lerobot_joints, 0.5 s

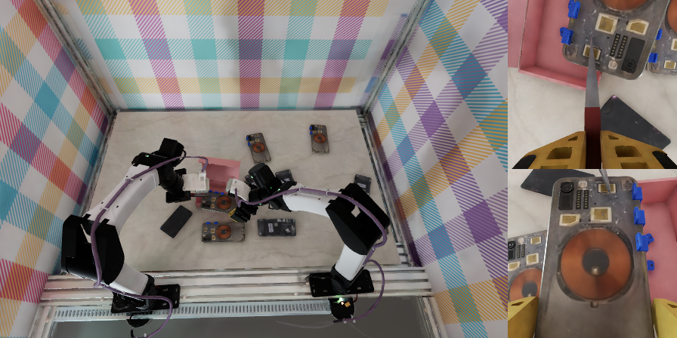R joints 39 100 53 -2 -28 -24, 272 23 77, 13 73 -68, 97 -23 -6, 72. L joints -19 91 71 -58 10 68, 297 176 129, 12 -22 -97, -99 -6 -11, 9. Camera -123 7 965, 51 -6 -86, -8 -100 2
{"right_j1.pos": 39.5, "right_j2.pos": 100.3, "right_j3.pos": 52.5, "right_j4.pos": -1.9, "right_j5.pos": -28.3, "right_j6.pos": -24.2, "right_grip.pos": 78, "left_j1.pos": -18.8, "left_j2.pos": 90.8, "left_j3.pos": 70.7, "left_j4.pos": -58.3, "left_j5.pos": 9.7, "left_j6.pos": 67.8, "left_grip.pos": 9}

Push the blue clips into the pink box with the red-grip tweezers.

{"right_j1.pos": 39.5, "right_j2.pos": 100.3, "right_j3.pos": 52.4, "right_j4.pos": -1.8, "right_j5.pos": -28.3, "right_j6.pos": -24.2, "right_grip.pos": 60, "left_j1.pos": -18.4, "left_j2.pos": 93.0, "left_j3.pos": 72.1, "left_j4.pos": -57.4, "left_j5.pos": 10.4, "left_j6.pos": 68.6, "left_grip.pos": 0}
